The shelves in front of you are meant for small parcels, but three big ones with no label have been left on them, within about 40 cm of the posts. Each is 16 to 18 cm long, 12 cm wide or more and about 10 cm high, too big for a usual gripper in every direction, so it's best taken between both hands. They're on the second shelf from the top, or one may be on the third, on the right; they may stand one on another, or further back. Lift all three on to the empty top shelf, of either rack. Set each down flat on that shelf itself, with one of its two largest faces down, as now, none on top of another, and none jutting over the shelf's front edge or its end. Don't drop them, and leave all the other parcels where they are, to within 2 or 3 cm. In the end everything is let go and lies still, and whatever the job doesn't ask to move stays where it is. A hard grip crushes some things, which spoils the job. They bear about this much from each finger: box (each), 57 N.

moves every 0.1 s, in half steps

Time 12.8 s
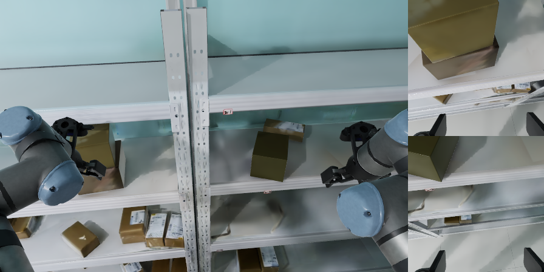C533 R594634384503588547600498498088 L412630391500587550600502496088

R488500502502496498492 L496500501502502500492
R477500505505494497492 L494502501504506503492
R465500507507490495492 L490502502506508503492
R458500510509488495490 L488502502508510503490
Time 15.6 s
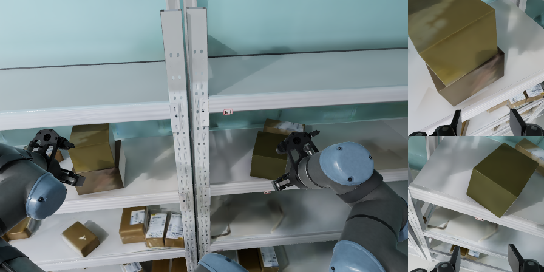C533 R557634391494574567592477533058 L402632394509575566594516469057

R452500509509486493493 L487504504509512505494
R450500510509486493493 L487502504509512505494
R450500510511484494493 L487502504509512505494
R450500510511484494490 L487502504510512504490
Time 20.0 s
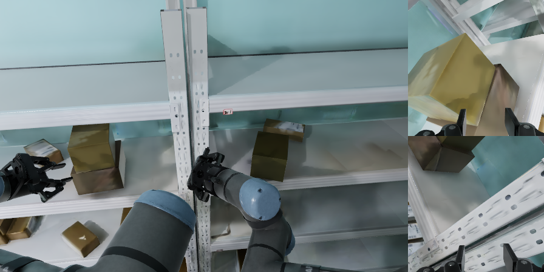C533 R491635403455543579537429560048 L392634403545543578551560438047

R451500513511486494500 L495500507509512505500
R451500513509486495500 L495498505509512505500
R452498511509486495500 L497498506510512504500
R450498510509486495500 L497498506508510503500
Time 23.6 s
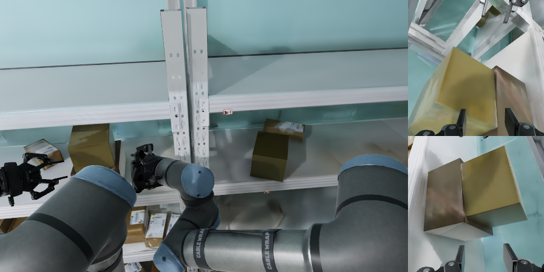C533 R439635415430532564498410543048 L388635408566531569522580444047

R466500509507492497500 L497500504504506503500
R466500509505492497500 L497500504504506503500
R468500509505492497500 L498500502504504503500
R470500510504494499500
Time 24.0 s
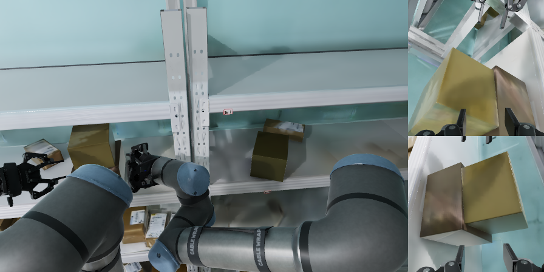C533 R435635416428531562495409541048 L387635408567530568519581445047

R472500508504494499500 L498500502504504503500
R476500508504494499500
R479500507504496499500
R481500507502496498500 L500500502502504500500
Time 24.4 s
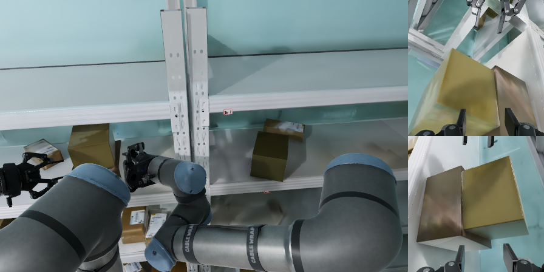C533 R433635417427531561494408539048 L387635408568530567518582445047

R483500505502496498500
R483500505
R485500506502496498500 L500500502
R487500506 L498500500502502500500
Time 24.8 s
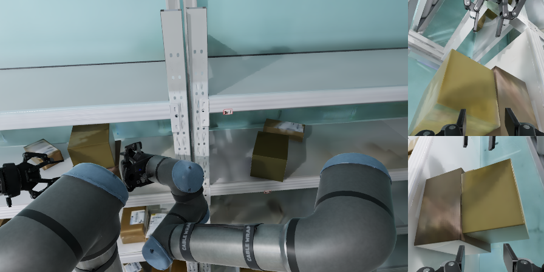C533 R430635417426531560493408538048 L387635408569530566517582446047

R487500504
R489500504502498498500 L498500500
R489502504
R491502505
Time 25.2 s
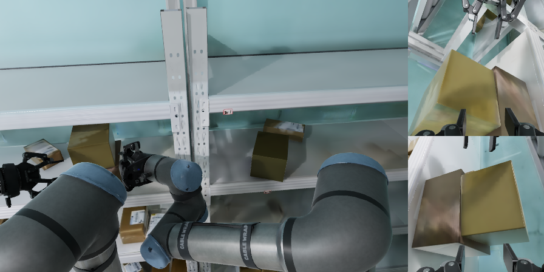C533 R429635418426531560492408537048 L387635408569529566517583446047

R491502503502498498500
R491500503 L500500502502502502500
R491500503
R491500503
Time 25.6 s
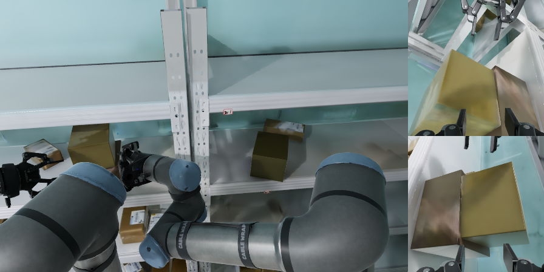C533 R428635418426531560491407537048 L387635408569529566516583447047

R491500503
R491502503500498498500
R491502503
R491502503 L498500500
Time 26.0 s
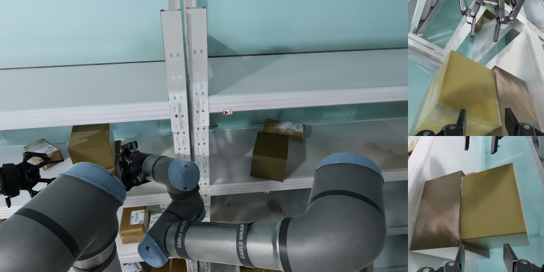C533 R427635418426531559490407536048 L387635409569529566515583447047

R493500503502498498500
R495500503
hold
hold
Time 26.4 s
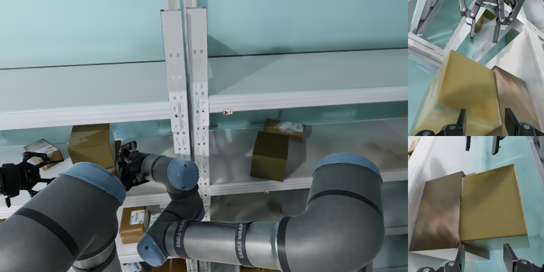C533 R427636418425531559490407536048 L387635409569530566515583447047

hold
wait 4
R496500512 L498500512
R493500521 L497500522
R489500533 L495500534
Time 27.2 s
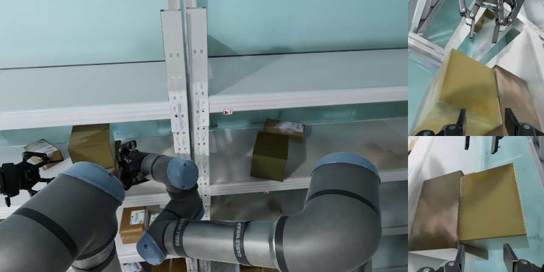C533 R426635420425531559490407535048 L386635409569529566515583447047

R486500538 L494498542
R483500544 L491498545
R483498546 L491498547
R483498546 L491498547
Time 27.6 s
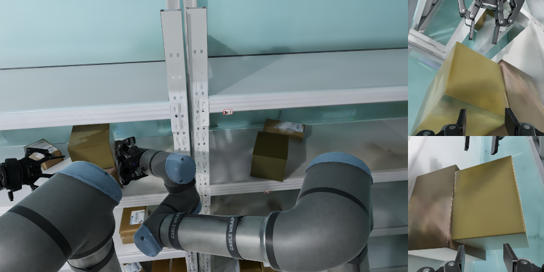C533 R425635424425531559490407535048 L385635414569529566515583447047

R483500546 L493498547
R483500546 L493498547
R483500546 L492500549
R483502546 L492500549
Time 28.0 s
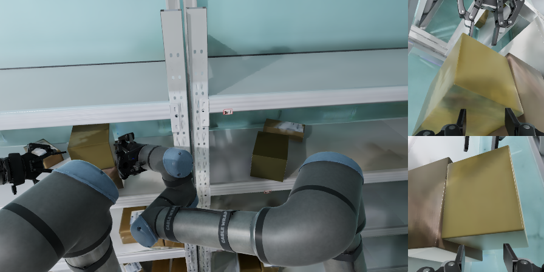C533 R422635430425531559490407535048 L384635420569529566515583447047

R483502544 L493500547
R483502542 L493500545
R487502534 L494500538
R487502530 L496500536
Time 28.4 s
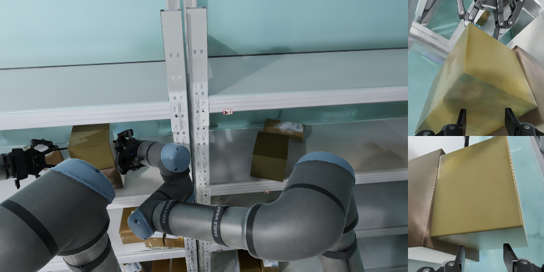C533 R420635435425531559490407535048 L383635425569529566515583447047

R487500528 L497500534
R488500526 L497500532
R491500521 L498500526
R490502515 L503500521
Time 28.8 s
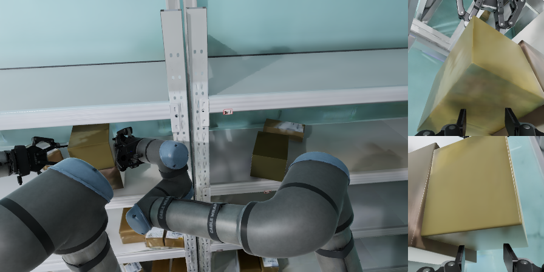C533 R419635439425531559490407535048 L383635429569529566515583447047

R486502510 L507500517
R485502506 L510498514
R486502502 L513500510
R488502500 L513500508
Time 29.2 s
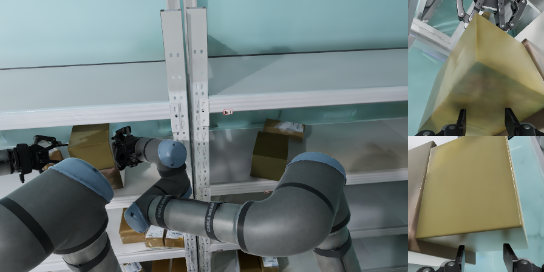C533 R418635440425531559490407535048 L383635431569530566515583447047

R488502498 L511500506
R490502496 L512500504
R490502496 L510500504
R493500495 L508498501
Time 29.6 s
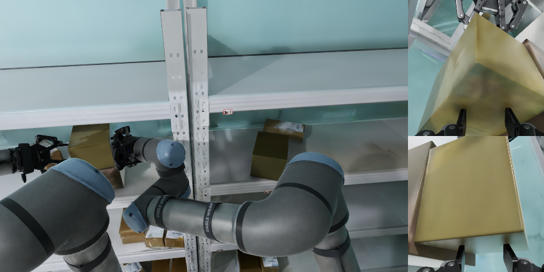C533 R417635440425531559490407535048 L384635431569529566515583447047

R493498495 L508496501
R495492495 L506490501
R495486495 L506484501
R497476495 L504474501
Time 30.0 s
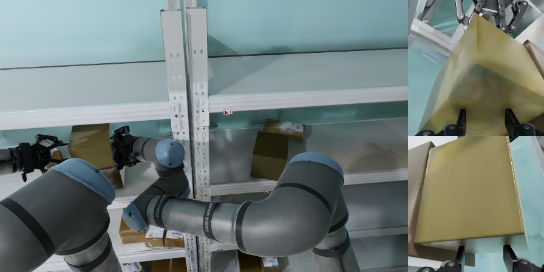C533 R416635440426531559490407535048 L384634431569529566515583447047

R497468495 L504466501
R497470493 L504472501
R497476493 L504480501
R497484493 L504488501
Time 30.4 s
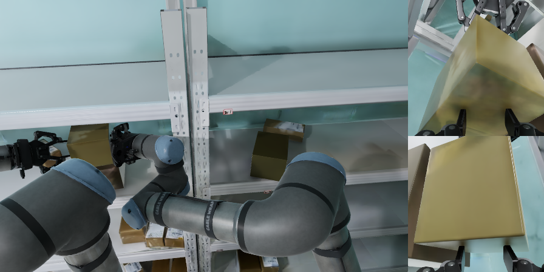C533 R416632440426531559490407535048 L384632431569529566516583447047

R497490493 L504492501
R497492495 L504494501
R497494495 L504496501
R497496495 L504498501
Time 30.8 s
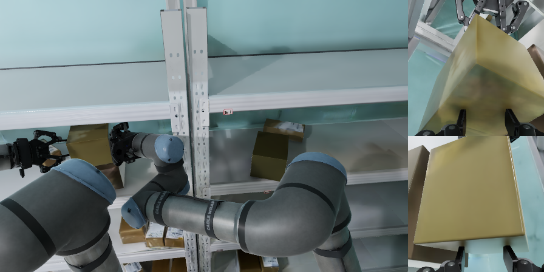C533 R416631440426531559490407535048 L385631431569530566515583447047

R497498495
R499500496
R499500496
R498500498
R496502497
R496502497
R496502497
R496502497
R497502495
R506502489 L511500494
R513500480 L520498487500502500500
R522498473 L530498478
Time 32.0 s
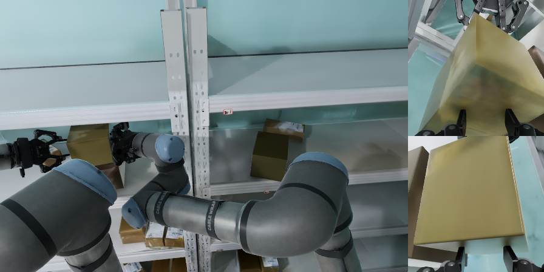C533 R417630439426531559490407535048 L385630431569529566515583447047

R527498468500500500500 L535498473500504500500
R530498464 L537498471
R530498462500502500500 L537498469
R532498462 L537498469
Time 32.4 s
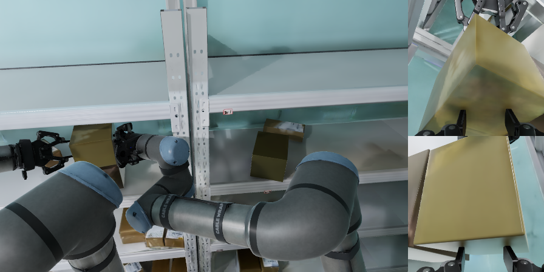C533 R421630436426531560490407535048 L389630428570529565514583447047

R532498462 L539498470500504498500
R532498461498502502500 L539498470
R532498462 L539496470
R532498461 L539496468
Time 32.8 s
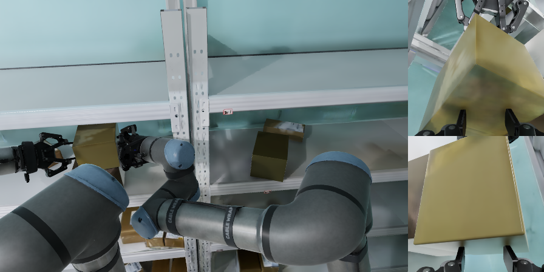C533 R426629432427531561491407536048 L394629424571529564514584447047

R530498460500502500500 L539496468500504500500
R532498461 L539498468
R532498461 L537498467
R532498461 L539498468
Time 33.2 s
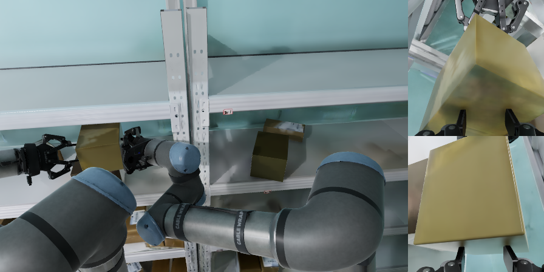C533 R429628428427531562491407536048 L397628421571529564513584447047

R532498461500502500500 L539498468498504500500
R530498460 L539498470
R530498462 L539498470
R530498462 L539498470
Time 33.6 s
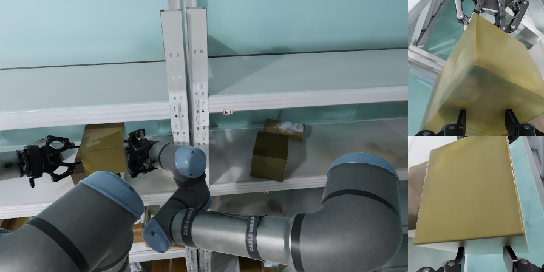C533 R434628424428530563492407536048 L402628417572529563513584447047

R530498462 L539498468500504500500
R532498461500502500500 L539496468
R532498461 L539496468
R532498461 L539496468500504498500
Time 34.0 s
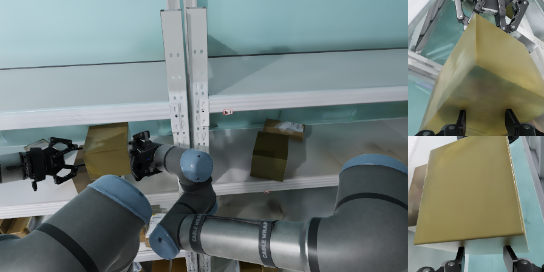C533 R438627420429530563492407536048 L406627413573529562512584446047

R532498461 L539498468
R530498460 L539498468
R530498462498502500500 L539498468498504500500
R530498462 L539498468
